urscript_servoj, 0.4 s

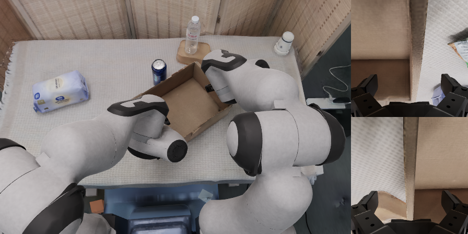R joints -16 14 17 -134 58 165 47, 579 -246 124, 40 29 -87, -56 83 2, 85. L joints -7 -2 -34 -152 72 140 -1, 389 43 126, 56 34 -75, -54 84 -2, 85. Camera -17 -47 1121, 40 -2 -92, -2 -100 2
servoj([-0.2753, 0.2361, 0.2932, -2.3465, 1.0068, 2.8723, 0.8143]) # right
rq_move(0) # right
servoj([-0.1157, -0.0272, -0.5868, -2.6583, 1.2648, 2.4442, -0.0217]) # left
rq_move(1) # left

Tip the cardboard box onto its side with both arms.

servoj([-0.2813, 0.3172, 0.3135, -2.3077, 1.0721, 2.9204, 0.7326]) # right
servoj([-0.1135, 0.0794, -0.5833, -2.6266, 1.3307, 2.4207, -0.0908]) # left
rq_move(0) # left
